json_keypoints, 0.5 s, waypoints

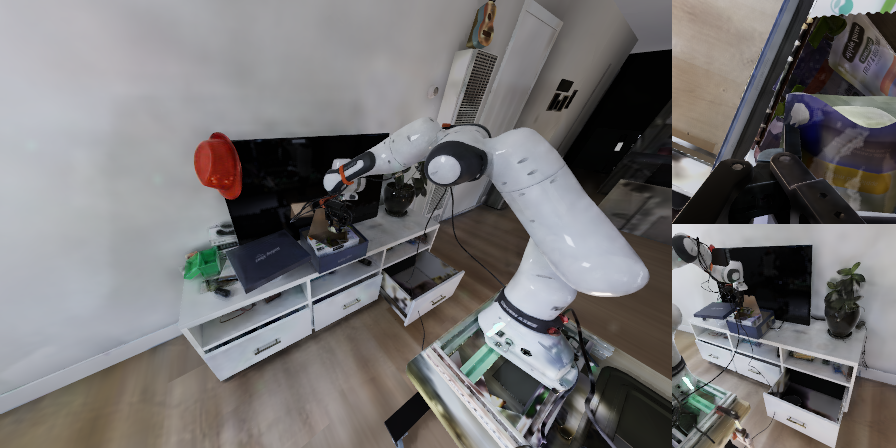R 673 239 701, -7 11 -99, 92 40 -2, 56. Camera -24 638 1242, 73 -42 -54, -49 -87 2
{"arm": {"points": [680.9, 225.2, 820.1, 637.8, 223.8, 701.8, 707.9, 254.1, 700.6]}}

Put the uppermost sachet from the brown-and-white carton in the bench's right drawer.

{"arm": {"points": [545.3, 38.9, 783.6, 523.7, 51.9, 664.8, 559.2, 62.7, 665.3]}}
